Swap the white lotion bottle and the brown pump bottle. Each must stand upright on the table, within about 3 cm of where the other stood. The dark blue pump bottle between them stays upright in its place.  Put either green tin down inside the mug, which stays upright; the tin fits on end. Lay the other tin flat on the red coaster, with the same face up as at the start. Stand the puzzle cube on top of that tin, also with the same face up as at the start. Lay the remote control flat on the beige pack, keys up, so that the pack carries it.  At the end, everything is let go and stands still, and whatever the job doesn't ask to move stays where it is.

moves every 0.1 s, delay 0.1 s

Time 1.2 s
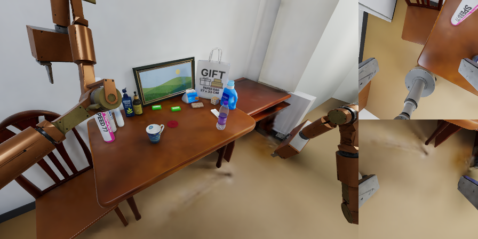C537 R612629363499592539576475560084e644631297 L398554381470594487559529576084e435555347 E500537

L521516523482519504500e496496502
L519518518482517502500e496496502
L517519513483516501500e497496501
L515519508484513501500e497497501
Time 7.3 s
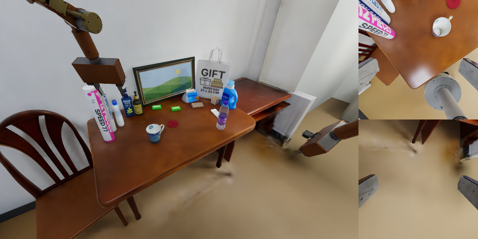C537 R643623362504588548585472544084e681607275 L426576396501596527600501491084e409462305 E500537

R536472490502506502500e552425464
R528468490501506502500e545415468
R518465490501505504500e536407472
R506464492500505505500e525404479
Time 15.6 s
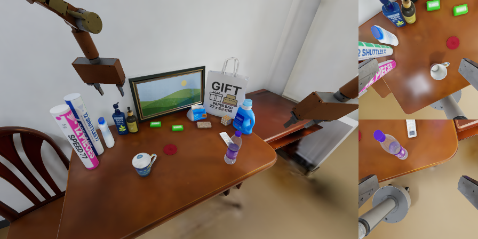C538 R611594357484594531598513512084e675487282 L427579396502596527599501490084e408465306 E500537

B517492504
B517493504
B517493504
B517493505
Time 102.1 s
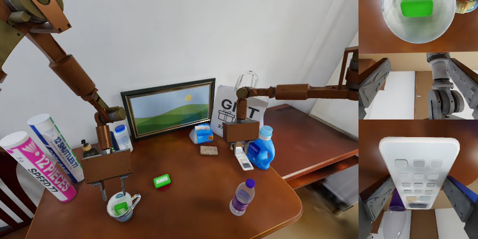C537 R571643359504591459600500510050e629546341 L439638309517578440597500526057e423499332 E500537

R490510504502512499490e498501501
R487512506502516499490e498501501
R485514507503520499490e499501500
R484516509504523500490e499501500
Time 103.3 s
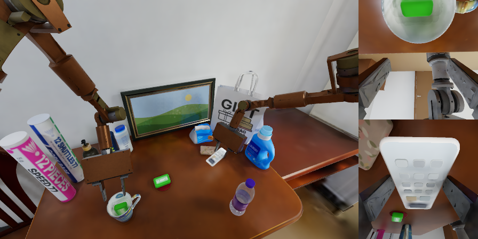C537 R552662377471594484549501413050e626547342 L439638309517578440597500526057e423499332 E500537

R491512524500531503490e498501501
R494510523500529503490e498501501
R496509523500527503490e498501501
R497507523499525503490e497502501
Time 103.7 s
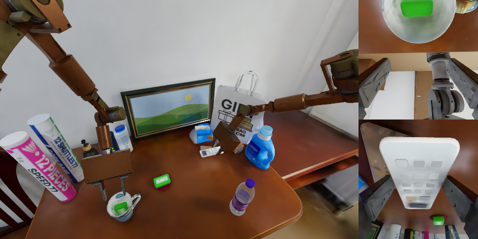C537 R550667387463593499507502400050e625548342 L439638309517578440597500526057e423499332 E500537

R498506521499523503490e497502501
R499504517500520503490e498501501
R500503513500515503490e499500500
R500502511500510502490e499501500
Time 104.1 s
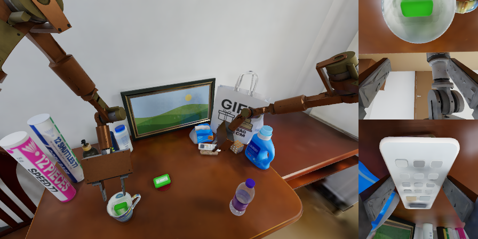C537 R549668394460591509480501402050e624548342 L439638309517578440597500526057e423499332 E500537

R500501506499506501490e499501500
R500500502e500500500
hold
hold
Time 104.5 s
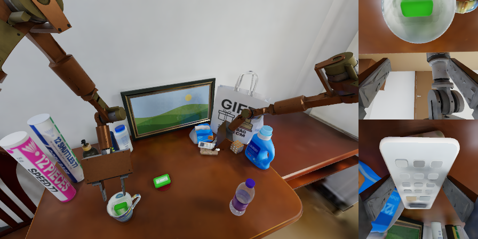C537 R549669396459591511473500404050e624549342 L439638309517578440597500526057e423499332 E500537

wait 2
R500502501
R500503501
R500503500
R500502500
R500502500
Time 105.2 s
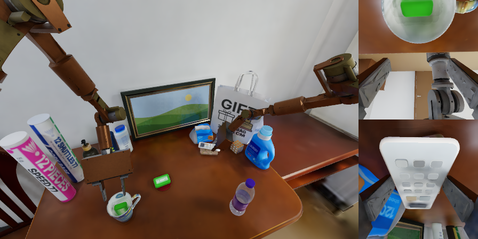C537 R550670396460591511473500404050e624549342 L439638309517578440597500526057e423499332 E500537

R500502500
R500502500
R500502500
R500502500
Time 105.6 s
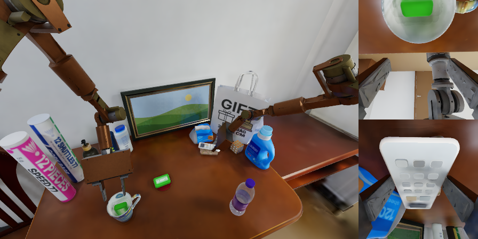C537 R550671396460591511473500404050e624550342 L439638309517578440597500526057e423499332 E500537

R500502500
R500502500
R499503500
R499503500
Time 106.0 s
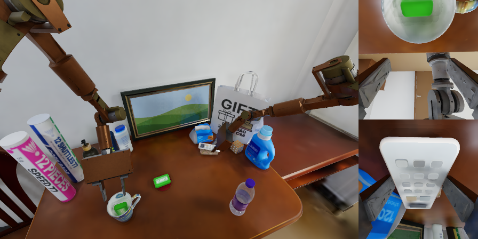C537 R550672396460591511473500404050e624551342 L439638309517578440597500526057e423499332 E500537

R500502500
hold
hold
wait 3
R500501500500500500523
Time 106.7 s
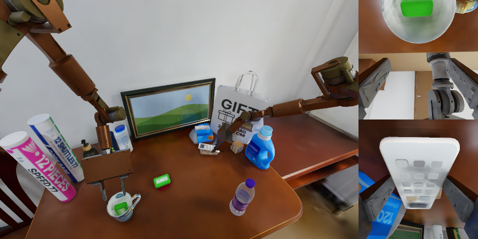C537 R550673396460591511473500404050e624552342 L439638309517578440597500526057e423499332 E500537

R500501500500500500523
R500500500500500500509
hold
hold
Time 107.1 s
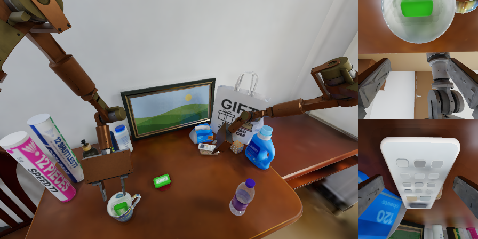C537 R550673396460591511473500404073e624550342 L439638309517578440597500526057e423499332 E500537

hold
R500488500
R500475500
R498460500
R500447502
R500444501
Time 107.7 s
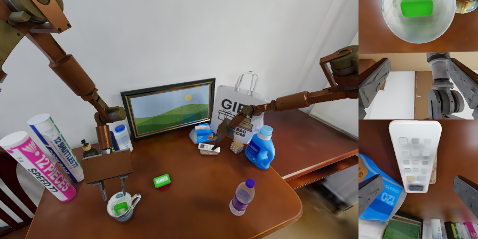C537 R549658396459591511473499404073e626540341 L439638309517578440597500526057e423499332 E500537

R500444501
R500468501
R500490502
hold
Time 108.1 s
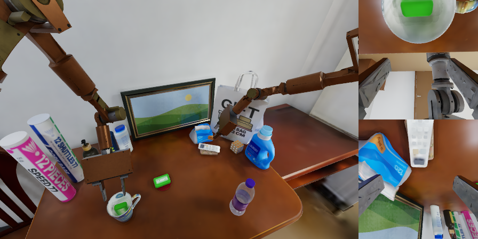C537 R549642397459590512473500404073e628529339 L439638309517578440597500526057e423499332 E500537

hold
R503504497500498498500e498500501
R508515492501493492500e491502503
R516527487501487485500e482504505
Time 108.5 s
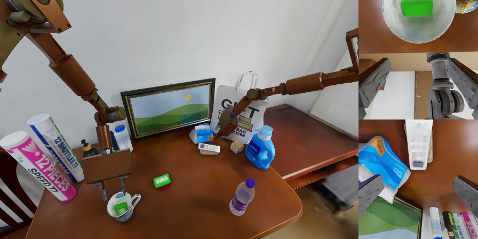C537 R551645395463592511477502403073e625529340 L439638309517578440597500526057e423499332 E500537

R526535485501482479500e474506507
R534537487502479474500e469508507
R541534493503477470500e464509507
R545526502504477469500e462509506
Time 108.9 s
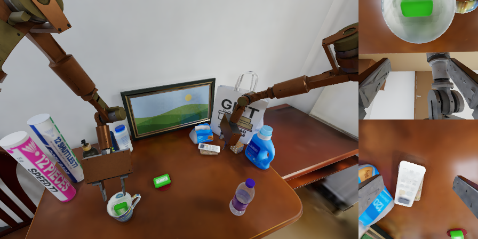C537 R565660389498600506509506401073e614532342 L439638309517578440597500526057e423499332 E500537

R544515510505478469500e462509504
R538505516505480471500e465509502
R530498519505483475500e470508501
R520494517505488482500e478506500
